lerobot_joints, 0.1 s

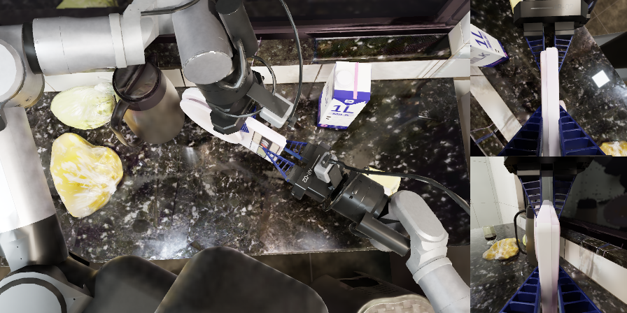R joints -49 -52 65 -88 4 -39 -33, 378 44 197, 11 99 1, 99 -11 0, 21. L joints 73 152 92 -97 121 67 136, 383 93 250, -4 -36 -93, -99 11 0, 20. Camera 141 8 1063, 21 10 -97, 43 -90 0
{"right_j1.pos": -48.7, "right_j2.pos": -52.0, "right_j3.pos": 64.6, "right_j4.pos": -88.2, "right_j5.pos": 4.0, "right_j6.pos": -39.4, "right_j7.pos": -32.5, "right_grip.pos": 20, "left_j1.pos": 73.3, "left_j2.pos": 152.1, "left_j3.pos": 92.4, "left_j4.pos": -97.4, "left_j5.pos": 121.2, "left_j6.pos": 67.0, "left_j7.pos": 136.1, "left_grip.pos": 19}

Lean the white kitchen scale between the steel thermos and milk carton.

{"right_j1.pos": -48.7, "right_j2.pos": -52.0, "right_j3.pos": 64.6, "right_j4.pos": -88.2, "right_j5.pos": 4.0, "right_j6.pos": -39.4, "right_j7.pos": -32.5, "right_grip.pos": 50, "left_j1.pos": 73.3, "left_j2.pos": 152.1, "left_j3.pos": 92.4, "left_j4.pos": -97.5, "left_j5.pos": 121.2, "left_j6.pos": 66.9, "left_j7.pos": 136.1, "left_grip.pos": 0}
